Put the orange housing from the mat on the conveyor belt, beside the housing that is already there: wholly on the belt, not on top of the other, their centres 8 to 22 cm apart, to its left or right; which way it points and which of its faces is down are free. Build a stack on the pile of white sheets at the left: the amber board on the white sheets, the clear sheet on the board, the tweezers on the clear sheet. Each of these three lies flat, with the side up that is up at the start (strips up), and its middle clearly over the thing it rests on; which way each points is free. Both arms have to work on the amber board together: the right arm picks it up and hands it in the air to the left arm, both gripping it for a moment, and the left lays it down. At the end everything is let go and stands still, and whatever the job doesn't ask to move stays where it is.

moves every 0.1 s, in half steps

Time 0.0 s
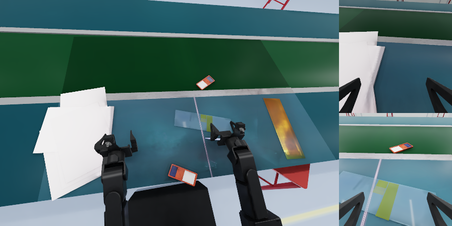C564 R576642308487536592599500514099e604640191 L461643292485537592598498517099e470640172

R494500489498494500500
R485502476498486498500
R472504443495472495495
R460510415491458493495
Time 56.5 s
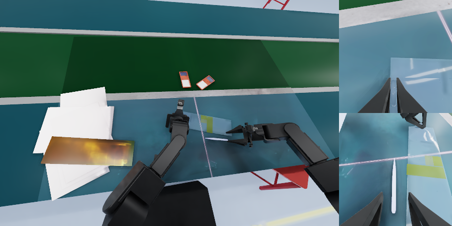C564 R585652294419559503504500600040e654594233 L526661322508577563599499488008e472623234

L488446500
L474424508506502501492
L471418520512502502492
L478420525514502502492
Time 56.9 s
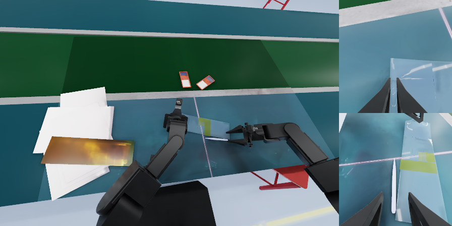C564 R585652294419559503504500600040e654594233 L522656320508580560599499488008e469622234

L491438523512502500492
L493456517512502500492
L492468515508500501492
L492470515508500501492
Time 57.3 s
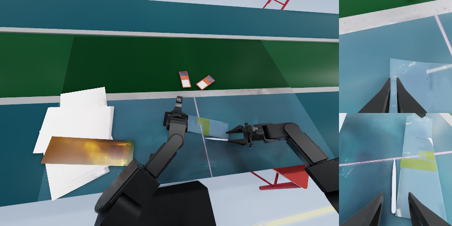C564 R585652294419559503504500600040e654594233 L522653320508579561599499487008e468621235

L494468515510500499492
L494468515510500499492
L494474511506500501492
L497482510
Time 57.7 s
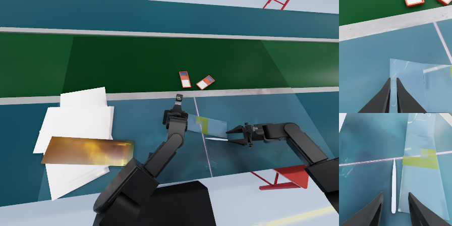C564 R585652294419559503504500600040e654594233 L521650322508577563599500488008e467621235

L499492504
hold
hold
hold
L490492499
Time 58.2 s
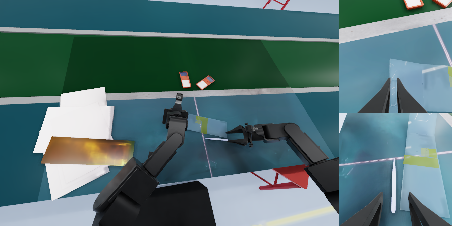C564 R585652294419559503504500600040e654594233 L521649322508577563599500488008e466620236

L478482499500498500492
L449454505502492500492
L426430509502488498492
L410408507506486499492
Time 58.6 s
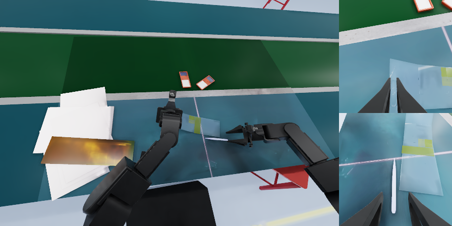C564 R585652294419559503504500600040e654594233 L511641321504578562600501493008e459618235

L401404499506484499492
L412420467505490497492
L420432440505494497492
L428446411505498497492
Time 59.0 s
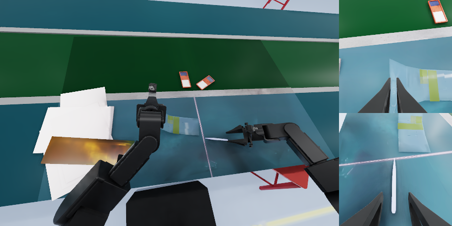C564 R585652294419559503504500600040e654594233 L492626313499577564600501500008e444614230

L436466389e408490426
L434474389e405480419
L428472396
L422482412
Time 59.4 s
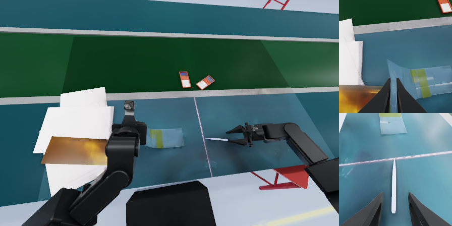C564 R585652294419559503504500600040e654594233 L477622293500577564600501499008e425609214

L408488426
L382490448e408432397
L370494461e413418394
L359502471501496506492
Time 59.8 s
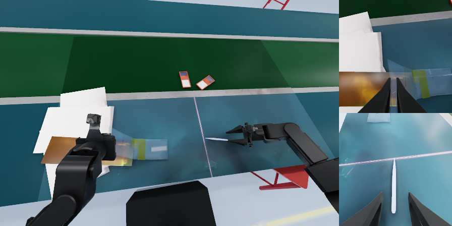C564 R585652294419559503504500600040e654594233 L456620283502576565600499497008e409597194

L364516478
L369540485498492502492
L362554490497490504492
L376574490494492501492
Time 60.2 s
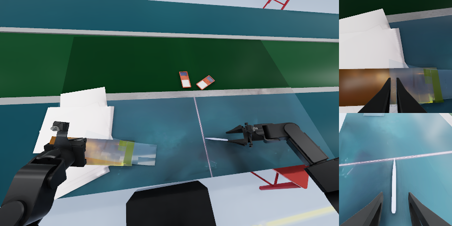C564 R585652294419559503504500600040e654594233 L435627280503575567600500495008e401586179

L376582492494490501492
L382590495494490499492
L380592492496490501492
L378592492496488499492
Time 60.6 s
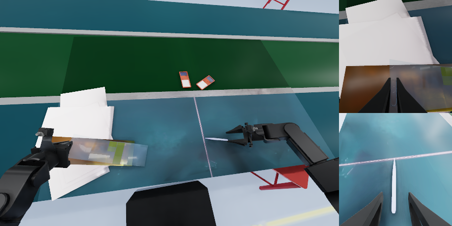C564 R585652294419559503504500600040e654594233 L416641280503574567600501495008e400583175

L380594488494488499492
L402578490494490499492
L430562494494492499492
L461540502498494498492
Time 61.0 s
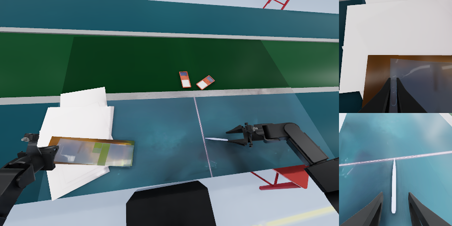C564 R585652294419559503504500600040e654594233 L399653279500576565600502498008e401584176

L475532502499494496492
L490526501499496496522
L500518502499498496522
L508512503501500496517
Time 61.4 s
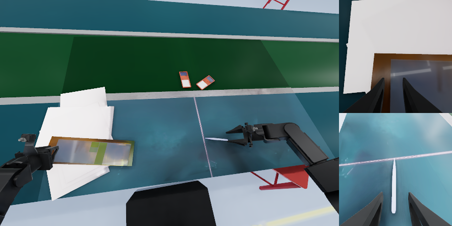C564 R585652294419559503504500600040e654594233 L396655278500576565600501499028e401585177

L508512503
L506514503
L506514501
L506510503
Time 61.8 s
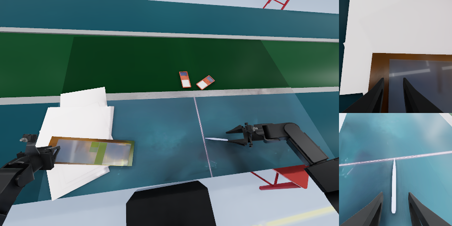C564 R585652294419559503504500600040e654594233 L396656279500576565600500499029e401586178

L504504501
hold
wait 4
R496516497 L500488500
R493532495 L500474500
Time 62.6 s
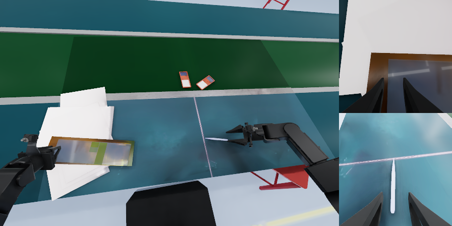C564 R586652295419559504504498600040e654595234 L397656279501577564600500500029e401585177

R489546490 L498446488
R486554486 L497420477
R491554480494500501500 L488402456501502506500
R500550476492502499500 L492400444
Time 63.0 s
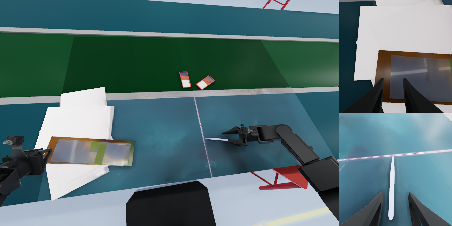C564 R584658294419558505504497600040e652597234 L396644273500576564600498502029e398574172

R500544476494502499500 L504412446499506504500
R498540475 L505422454499506506500
R497530477494500499500 L506442473501506504500
R497528477492500499500 L509462481497508506500
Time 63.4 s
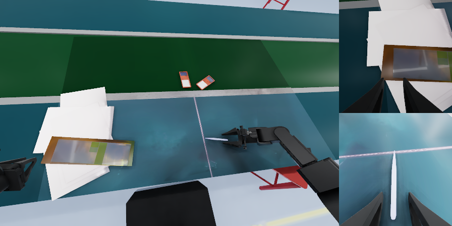C564 R584660294418557506505497600040e652598234 L395633264500576565600500501029e395554168

R497528477492500499461 L507476495
R497528479492500499461 L507486497
R498528484494500497476 L503486505
R498528486494502497494 L505488505
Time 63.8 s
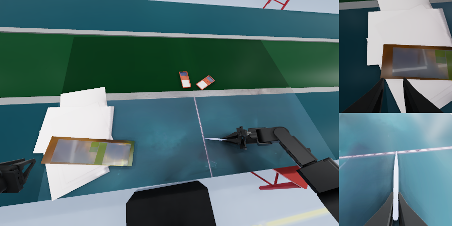C564 R584660293418557504504498600007e652598234 L395632263500577564600500501029e395550169

R498528486494502497494 L503486505
R498528486494500497494 L505486505
R499518490 L502490502
R499508494 L502494502
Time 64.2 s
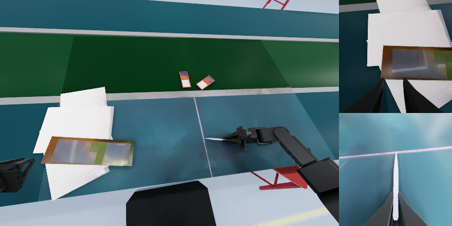C564 R584660293418558504504499600007e652598234 L396630264500576565600500500029e395549169

R498494498
R499482504
R487456506
R474432510
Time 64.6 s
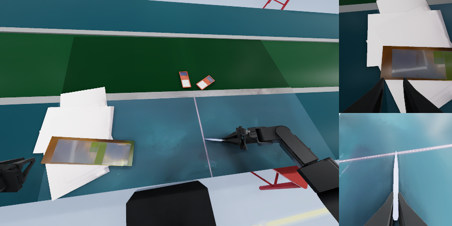C564 R582658292420560502505504600007e652598234 L396630264500576565600500500029e395549169

R472430512508498503494
R480440511508498503494
R491462507
R497478508
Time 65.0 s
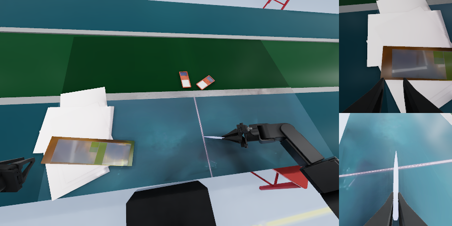C564 R579651292419559502504502600007e653596234 L396630264500576565600500500029e395549169

R501486506
R501486506
R501486506
R501486506
R501488506
R499490506
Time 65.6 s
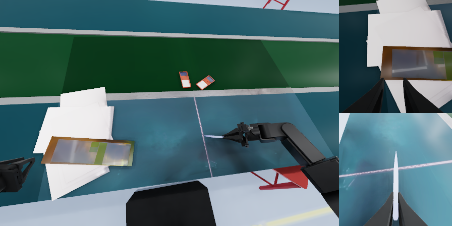C564 R579649293419559502504501600007e653596234 L396630264500576565600500499029e395549169

R500494502
hold
hold
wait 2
R486500498
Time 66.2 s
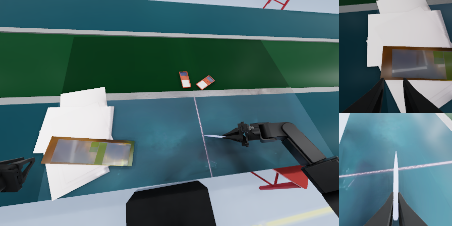C564 R579649294419559503504501600007e653596234 L396630264500576565600500500029e395549169

R474500496
R438500485
R405500476
R369502458497492504494
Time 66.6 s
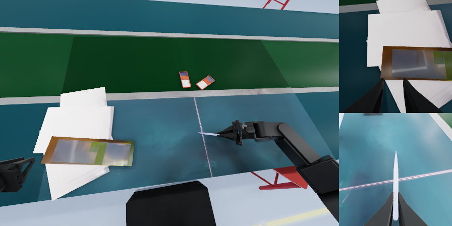C564 R568647294420560507508499600007e650599235 L396630264500576565600500500029e395549169

R357504453497490504494
R355502452497490504494
R355500454497492504494
R355498454497492504494
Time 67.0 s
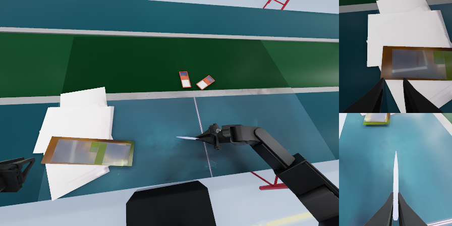C564 R542647289420560505506499600007e638609239 L396630264500576565600500500029e395549169

R357494457497492504494
R358492461499494504494e405558516
R360490465501494504494e397554515
R358490463499494506494
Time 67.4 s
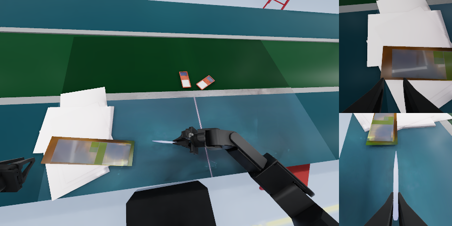C564 R515645283419559504504499600007e620619243 L396630264500576565600500500029e395549169

R362498459498494502494
R364498466
R363500468
R367506470
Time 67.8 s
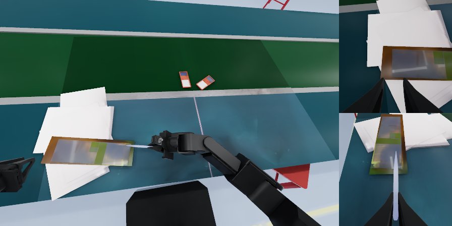C564 R489643278419558503503499600007e599624246 L396630264500576565600500500029e395549169

R371510469498494500494
R384522477
R393534484
R406550490497498495494
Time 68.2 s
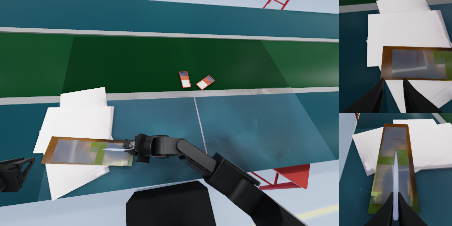C564 R467645275417556502501499600007e579624248 L396630264500576565600500500029e395549169

R411558489497498493494
R430560494497500493494
R445558492497498493494
R474550496499498494494
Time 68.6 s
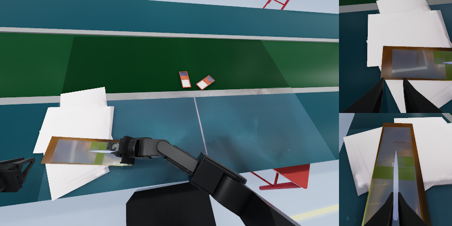C564 R454653274418557501501500600007e567621250 L396630264500576565600500500029e395549169

R492540497499500494494
R499526496e496490512
R499516492e498490512
R501510492503496496520
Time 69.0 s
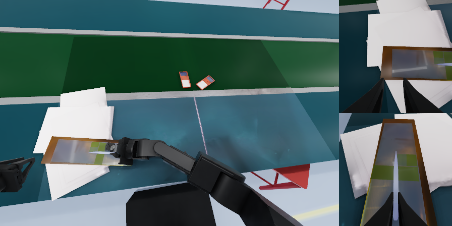C564 R452656274418557501501500600009e565620251 L396630264500576565600500500029e395549169

R504510499501498496520
R503510496501498496516
R499506496
R499508496
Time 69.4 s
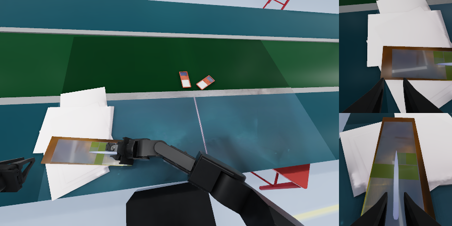C564 R453656274419558501500500600026e565619251 L396630264500576565600500500029e395549169

R500506498
R500504498
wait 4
R504490501
R510476499
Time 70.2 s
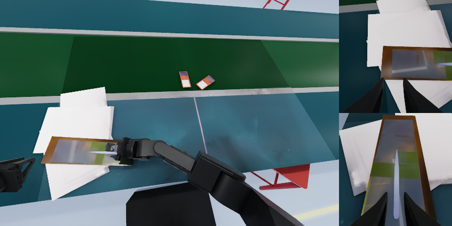C564 R453657273420560500500500600026e567619252 L396630264500576565600500500029e395549169

R538450500
R566430502
R587418503501502508500
R592420491501500510500e598514494
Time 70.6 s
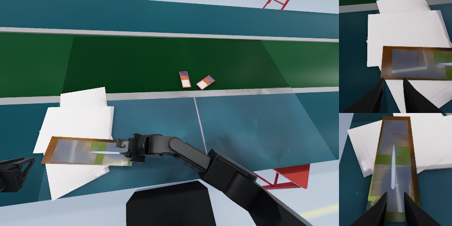C564 R467646275421561500501501600026e578621252 L396630264500576565600500500029e395549169

R579426487501500510500e586508493
R570434492503500507500
R542450490501500508500
R526464490501500508500
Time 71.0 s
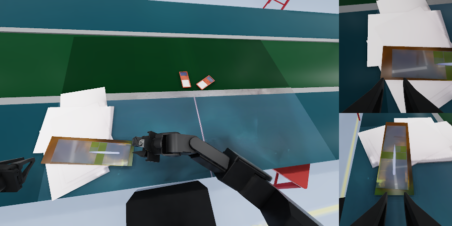C564 R479636275420560501500499600026e591621252 L396630264500576565600500500029e395549169

R514484490
R509492493
R503496494
R503494494
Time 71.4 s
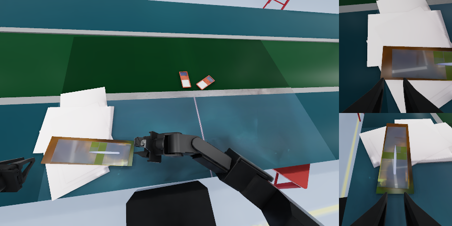C564 R480635274420559501500499600026e592621252 L396630264500576565600500500029e395549169

R503494494
R503496494
hold
hold
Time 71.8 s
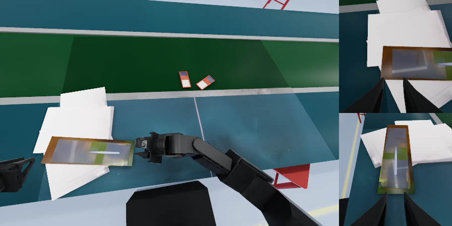C564 R480635274419559501501499600026e592622251 L396630264500576565600500500029e395549169

hold
hold
hold
hold
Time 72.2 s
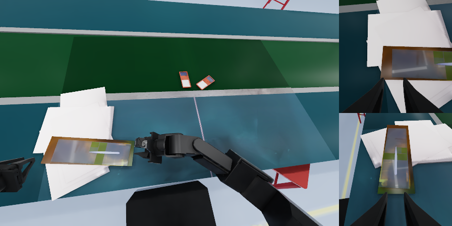C564 R480635274419558501501500600026e592622251 L396630264500576565600500500029e395549169

hold
hold
hold
hold
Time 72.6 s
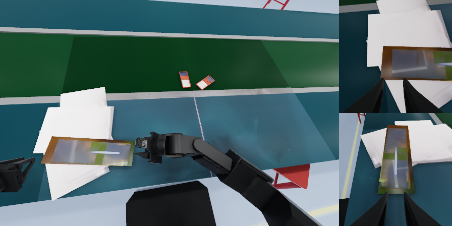C564 R480635274419558501501500600026e592622251 L396630264500576565600500500029e395549169

hold
hold
hold
hold
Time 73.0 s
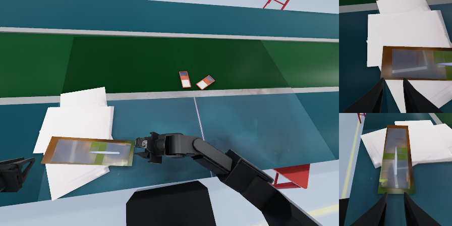C564 R480635274419558501501500600026e592622251 L396630264500576565600500500029e395549169

done
